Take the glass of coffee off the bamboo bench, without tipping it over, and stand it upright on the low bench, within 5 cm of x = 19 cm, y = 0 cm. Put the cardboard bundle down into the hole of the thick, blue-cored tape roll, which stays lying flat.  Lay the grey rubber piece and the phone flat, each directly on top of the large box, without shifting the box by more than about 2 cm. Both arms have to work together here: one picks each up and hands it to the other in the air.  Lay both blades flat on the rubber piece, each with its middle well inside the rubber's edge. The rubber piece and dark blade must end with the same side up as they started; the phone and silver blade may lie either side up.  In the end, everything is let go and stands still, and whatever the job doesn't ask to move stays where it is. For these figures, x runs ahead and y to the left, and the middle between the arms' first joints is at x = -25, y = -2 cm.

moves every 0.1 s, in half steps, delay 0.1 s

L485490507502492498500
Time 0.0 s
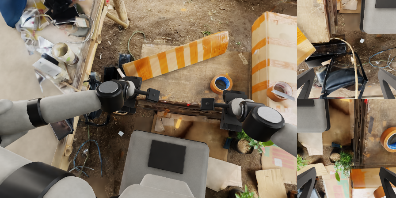C575 R558660274500600502518498598089e602572212 L469659290500600498482498402089e405571248

L468482516503484495500
L450472526505476493500
L442470525505472493500
L451476519505478495500e495454464
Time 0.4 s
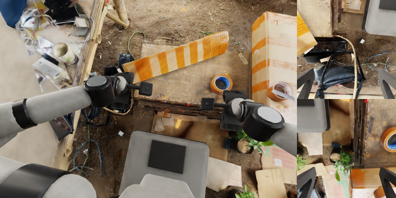C575 R558660274500600502518498598089e602572212 L462655293504600500493500400089e403567243

L453474519505478493500e499454464
L446466528507472493500
L448464536509476494500
L444470529505476495500
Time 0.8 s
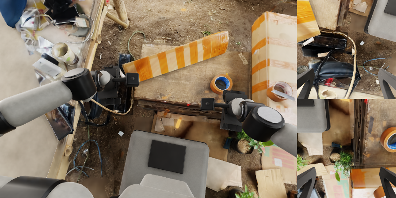C575 R558660274500600502518498598089e602572212 L453649297509599504510503400089e402559236

L444468527505472493500
L446470528507474495500
L448468528507476495500
L446466526505474493500
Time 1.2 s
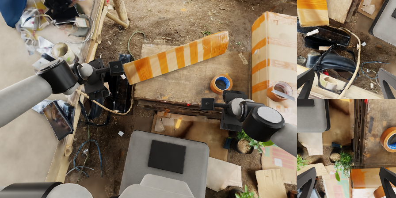C575 R558660274500600502518498598089e602572212 L444644301513599508526504404089e401555230

L449468530507476495500
L446468528507476495500
L446468526504474491500
L446468528507476495500
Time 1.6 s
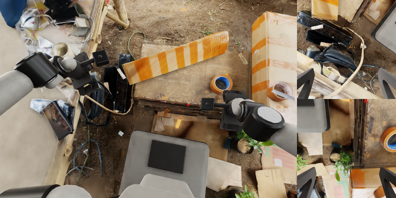C575 R558660274500600502518498598089e602572212 L434638305517598513542505409089e401552226

L448468528507474495500
L448466526504472491500
L448468528505476493500
L444466525505476495500
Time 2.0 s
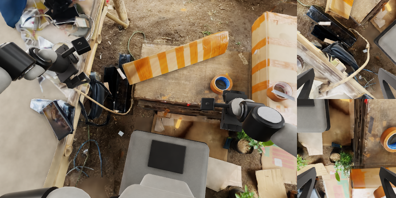C575 R558660274500600502518498598089e602572212 L424632311519596519557505418089e401550223

L447468524505474493500
L451470523505476495500
L447468524505474495500
L444468527504472491500
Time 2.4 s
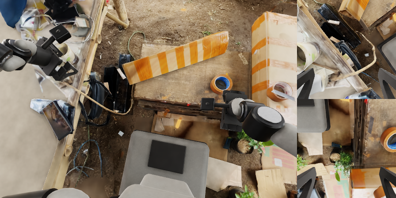C575 R558660274500600502518498598089e602572212 L415626315520595525570504428089e401549222

L448470526505476495500
L452474527505476493500
L451480529504472491500
L454484527505476495500
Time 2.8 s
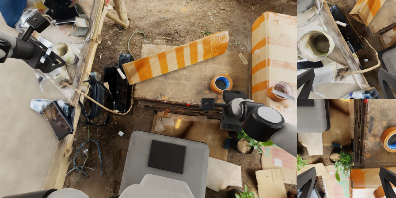C575 R558660274500600502518498598089e602572212 L405619320520592533581503442089e401549223

L468504524501482496500
L478516526501484494500
L480516526501486496500
L493520516500492498500
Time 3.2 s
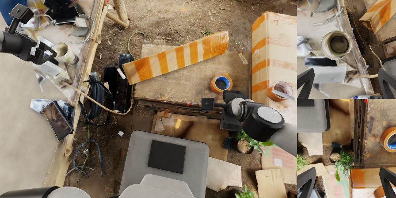C575 R558660274500600502518498598089e602572212 L398619325519591538588501453089e401550226

L501520514
L502522512
L500520512500498500500
L500514512
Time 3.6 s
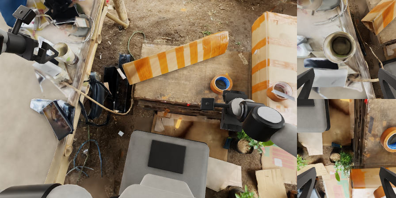C575 R558660274500600502518498598089e602572212 L397622327518591538590501456089e401552229

L502512510
L502512510500498498500
L502512510
L501512508
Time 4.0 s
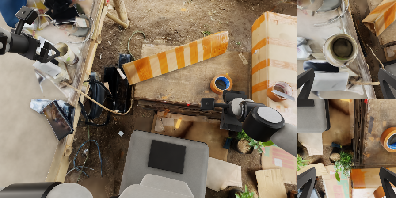C575 R558660274500600502518498598089e602572212 L397624329518591538590500456089e401553231

L501510506
L499506506
L501504504
L501502504
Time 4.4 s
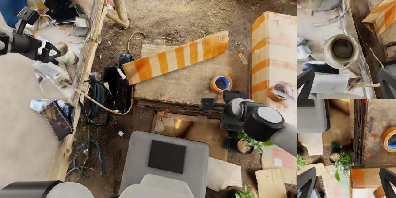C575 R558660274500600502518498598089e602572212 L397625329518591538590500456089e401554231

hold
L501502504
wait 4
L501522508
L503546516502498500500
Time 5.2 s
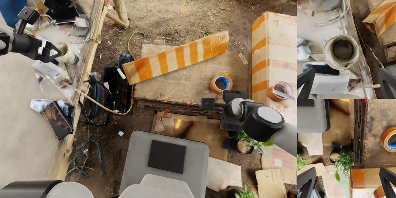C575 R558660274500600502518498598089e602572212 L397626330518591538590500457089e401554232

L505564517
L505560515
L502552510
L501530506
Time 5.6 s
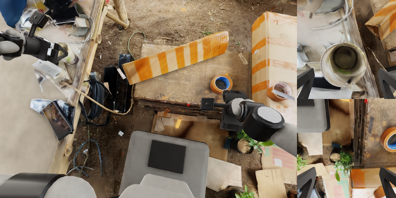C575 R558660274500600502518498598089e602572212 L397635334518590540591500458089e401558237

L501524504
L499524504
L499526504
L499522504
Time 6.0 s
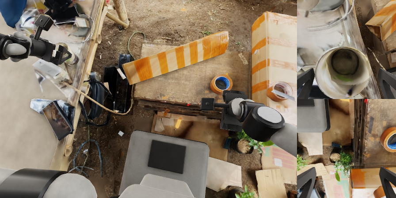C575 R558660274500600502518498598089e602572212 L398640335519590539591499458089e401561239

L497516505
L497512505
L496510503
L496510503
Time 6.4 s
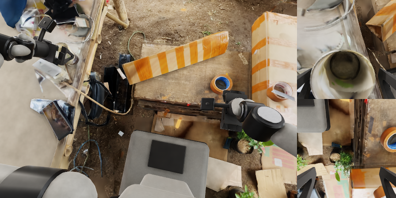C575 R558660274500600502518498598089e602572212 L398643336519590539591499458089e401563241

L496510503
L496510503
L498504502
L496502501
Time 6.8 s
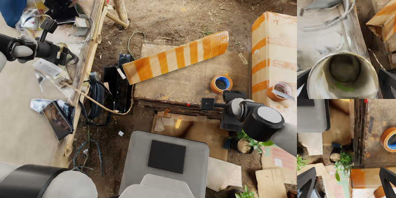C575 R558660274500600502518498598089e602572212 L398645337519590539591499458089e401564241

L494500501
L496500501
hold
hold
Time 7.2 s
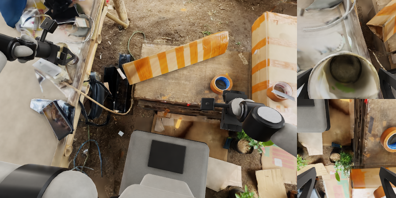C575 R558660274500600502518498598089e602572212 L398645337519590539591499458089e401564242

hold
hold
hold
L500500498500500500460
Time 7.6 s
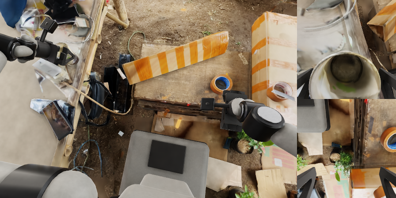C575 R558660274500600502518498598089e602572212 L398645337518590539591500458089e401564242

L498500498500500500460
L498500498500500500460
L498500498500500500460
L500500500500500500460
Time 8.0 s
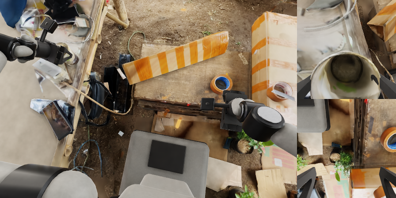C575 R558660274500600502518498598089e602572212 L398645337518590539591500458064e401564242

L500500500500500500460
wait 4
L502476500500504500490
L506452499500506500490
L520432498500510500490
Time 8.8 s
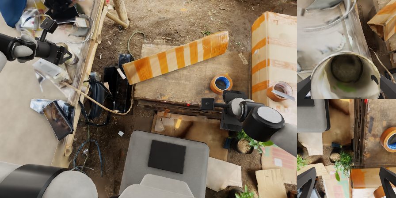C575 R558660274500600502518498598089e602572212 L398644337519591538590500456064e401563241

L531420500502512500490
L550438497502514500490
L564458494502514500490
L548480493500510500490
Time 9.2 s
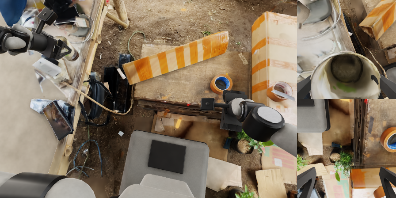C575 R558660274500600502518498598089e602572212 L406633336522590537586500448064e402559238

L547492491500506500490
L557498489500506500490
L579500489500512498490
L550496495502508498490
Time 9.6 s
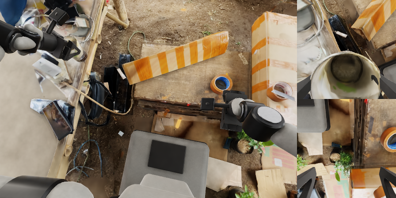C575 R558660274500600502518498598089e602572212 L416633334524591535582500443064e402558238

L550496495502506500490
L564498492500508500490
L581498489500512498490
L558498495500508498490
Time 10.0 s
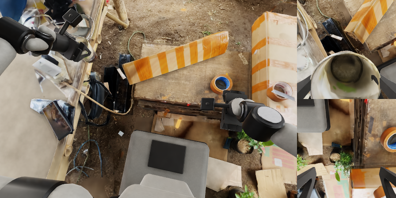C575 R558660274500600502518498598089e602572212 L427633333525591534579501438064e402558238

L552504494500506498490
L560508493500508500490
L577510488500512498490
L561506491499510496490
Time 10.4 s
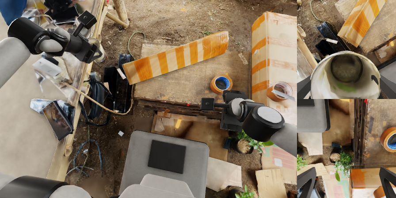C575 R558660274500600502518498598089e602572212 L438635332527590533575501434064e403559241

L551510493500506498490
L559518491500508500490
L573524489498510500490
L559518487498510498490
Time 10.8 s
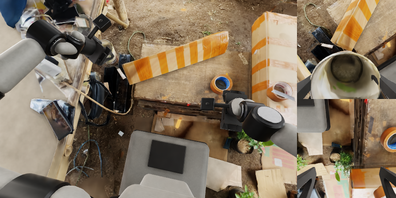C575 R558660274500600502518498598089e602572212 L449637331529590532571502430064e404562244

L549522489498508498490
L553528490500508500490
L570536491500510500490
L553524490498508498490
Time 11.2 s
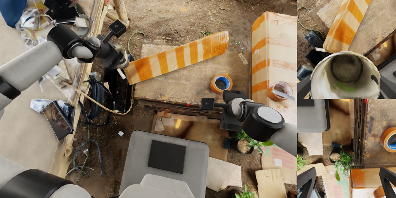C575 R558660274500600502518498598089e602572212 L459642329531590530567502426064e406565249

L547528489498506498490
L549534491500508500490
L563544490500510500490
L545532492498506498490
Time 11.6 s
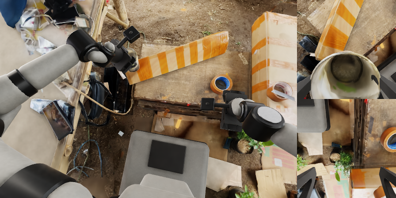C575 R558660274500600502518498598089e602572212 L469649327533590527563501422064e408570253

L542532494500506498490
L542540498502506500490
L556550496502508500490
L545534490498506498490
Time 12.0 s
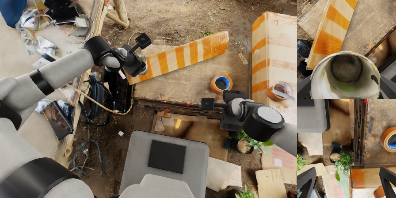C575 R558660274500600502518498598089e602572212 L477657326534590526560501420064e411577258

L541534492500506500490
L543540500502506502490
L554552496500508500490
L545534490498508498490
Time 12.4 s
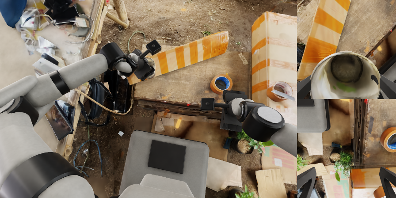C575 R558660274500600502518498598089e602572212 L485665325535591524556501417064e415584262

L539534493500506498490
L544540496502506500490
L556552494502508500490
L545532492500506498490
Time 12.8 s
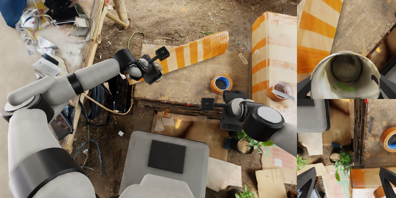C575 R558660274500600502518498598089e602572212 L493673324535591523553501415064e420591265

L543532492500506498490
L544540498502506500490
L554552496502508500490
L543532490500506498490
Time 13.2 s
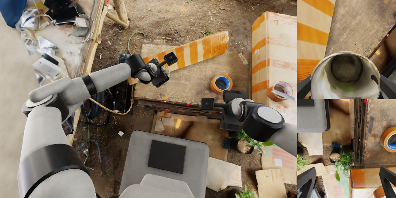C575 R558660274500600502518498598089e602572212 L500682323536591522549501413064e426597268

L541534490497506496490
L540546497500506498490
L544550496500506498490
L544556486497508496490
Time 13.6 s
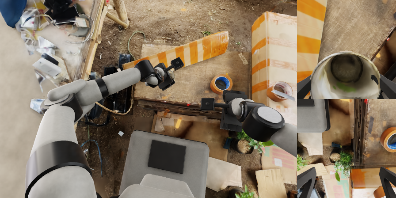C575 R558660274500600502518498598089e602572212 L507691322536591521546502411064e432604269

L539562489498506498490
L529550493
L523548490498504498490
L519544494
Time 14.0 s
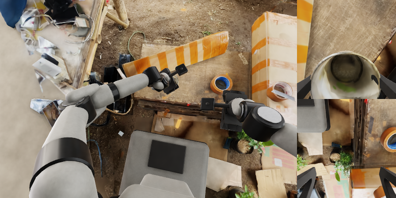C575 R558660274500600502518498598089e602572212 L512702321537591519544501410064e439611269

L518542497
L513526495
L512518498
L509516504
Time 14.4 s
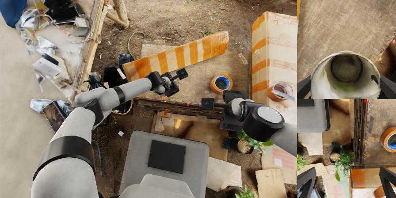C575 R558660274500600502518498598089e602572212 L513710320537591518543501410064e442615269

L511516502
L508514501
L510510500
L510506500
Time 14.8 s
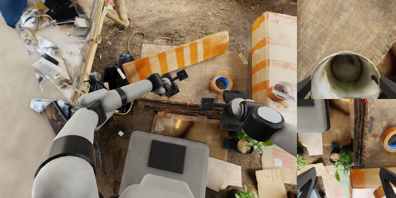C575 R558660274500600502518498598089e602572212 L513714320537591518542501409064e444617268

L509504502
L507506503
L507506503
L506504501
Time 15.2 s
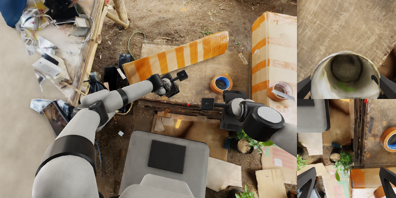C575 R558660274500600502518498598089e602572212 L514716320538591519542501409064e445618268

L506504497
L502504498
L502504498
L501504496
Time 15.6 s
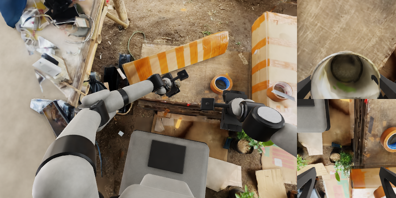C575 R558660274500600502518498598089e602572212 L514716321538591519542501409064e446618268

L501504496
L501504496
L501504496
L499502496
hold
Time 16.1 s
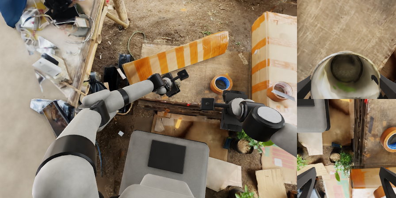C575 R558660274500600502518498598089e602572212 L515716321538590519542501409064e446618268

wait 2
L500502498500500500527
L500500498500500500527
L500500498500500500525
L501496504500500500507
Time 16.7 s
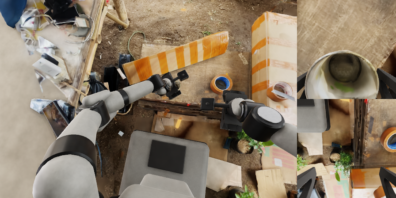C575 R558660274500600502518498598089e602572212 L515716320538590518542500409086e446619268

L501496504
L501496504
L499498504
hold
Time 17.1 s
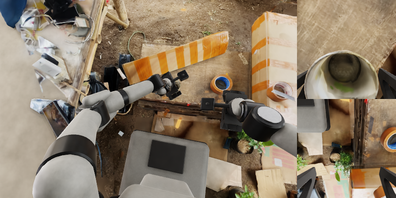C575 R558660274500600502518498598089e602572212 L515716320539590518542500409089e446619268

hold
L489478496
L480456491
L464422490
L446408492504496501500
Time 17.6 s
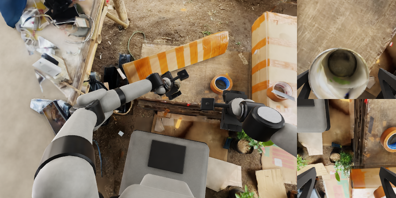C575 R558660274500600502518498598089e602572212 L514710318540590517542499409089e441615268

L435400498506490501500
L427404503508484501500
L424406508510478498500
L423406512512474498500
